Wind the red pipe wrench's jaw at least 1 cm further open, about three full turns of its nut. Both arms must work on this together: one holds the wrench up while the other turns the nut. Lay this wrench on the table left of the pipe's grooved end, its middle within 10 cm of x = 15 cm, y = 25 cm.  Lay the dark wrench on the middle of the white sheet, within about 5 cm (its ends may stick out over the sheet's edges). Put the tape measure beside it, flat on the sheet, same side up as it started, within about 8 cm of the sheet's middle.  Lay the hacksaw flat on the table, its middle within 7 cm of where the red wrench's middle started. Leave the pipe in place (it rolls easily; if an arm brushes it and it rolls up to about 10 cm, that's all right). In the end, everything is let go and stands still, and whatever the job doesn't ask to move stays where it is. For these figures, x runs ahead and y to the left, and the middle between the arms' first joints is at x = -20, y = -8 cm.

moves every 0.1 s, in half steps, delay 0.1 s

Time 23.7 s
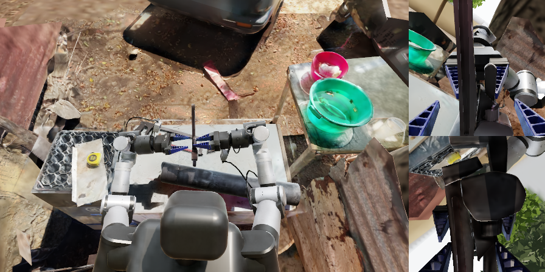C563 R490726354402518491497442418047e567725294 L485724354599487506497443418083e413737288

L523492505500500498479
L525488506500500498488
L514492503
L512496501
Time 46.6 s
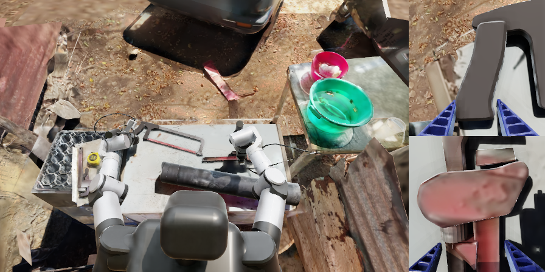C563 R554802368514599506502506400068e564711303 L395800402504578562591523465045e408718301

hold
hold
R500500500500498500471
R500500500500498500471
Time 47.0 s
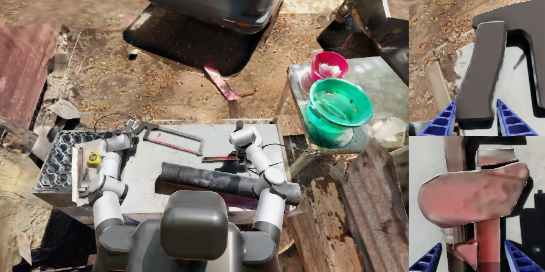C563 R554802368514599506502506400058e564711303 L395800402504578562591523465045e408718301

R500500500500500500482
R500500500500500500485
R500500500500500500485
R500500500500500500485
R498470498
R497440497
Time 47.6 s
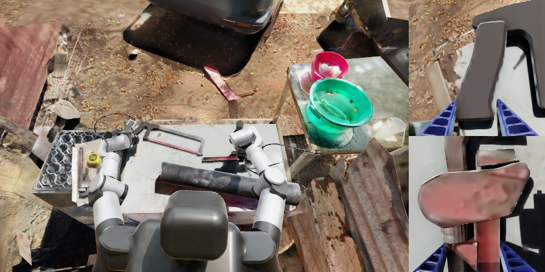C563 R554801367514599505502505400056e565710303 L395800402504578562591523465045e408718301

R497420503
R495442511
R491442504499502512490 L525498497
R492432492495508523490 L550496497
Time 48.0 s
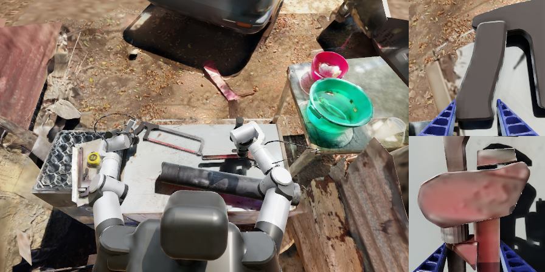C563 R553790365511599503502503400056e570706303 L396800402503579562592523467045e407719300

R498430500498508520490 L558494497
R496440499497508524490 L566494498
R488444489493510531490 L568496497
R498460498495508521490 L556496498
